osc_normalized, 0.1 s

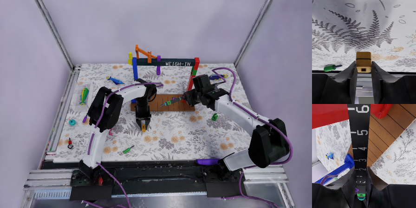R 355 -149 164, 67 7 -74, -68 -34 -65, 16. L 248 74 37, -25 -1 -97, 5 -100 -1, 22. Camera -199 42 899, 57 -4 -82, -3 -100 2

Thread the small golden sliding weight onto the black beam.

[0.000, 0.000, 0.000, 0.000, 0.000, 0.000, 1.00, 0.000, -0.001, -0.003, 0.000, 0.000, 0.000, 1.00]
